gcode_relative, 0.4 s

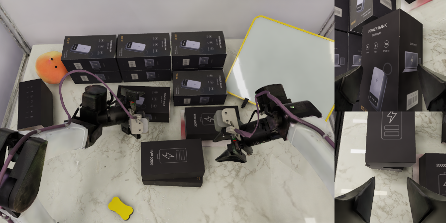R 240 -132 151, -8 84 -54, 100 8 -2, 50. L 409 89 74, 40 -82 -42, -73 -1 -68, 87. Camera -14 -11 850, 46 2 -89, 1 -100 -2

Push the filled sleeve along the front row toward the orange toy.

T1 G91 G1 X0.0 Y0.0 Z0.0 A0.0 B0.0 C0.0 S50.4
T2 G91 G1 X-0.4 Y0.2 Z0.2 A0.0 B0.2 C0.0 S86.6
